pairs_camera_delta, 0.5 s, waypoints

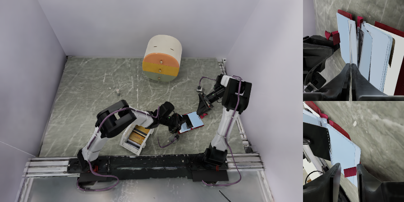R 283 69 1041, -77 54 35, 53 24 81, 23. L 188 117 989, 87 32 38, -50 59 64, 1. Camera 938, 4 -51 -86

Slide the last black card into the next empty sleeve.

R: grip=+1 | L: position x=+5 y=+0 z=+4 rotation rx=+0.1 ry=+0.5 rz=-0.3 grip=-1
